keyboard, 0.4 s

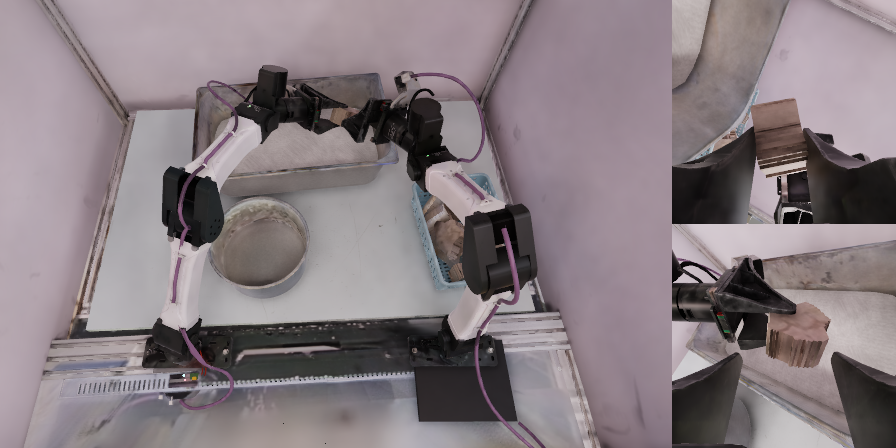R 61 710 643, -63 15 76, 72 47 51, 84. L 12 736 689, 79 41 45, 19 -87 45, 40. Camera 966, 1 89 46, 100 -1 0

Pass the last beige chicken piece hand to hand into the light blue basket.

R> a19 f7 w25 L> x11
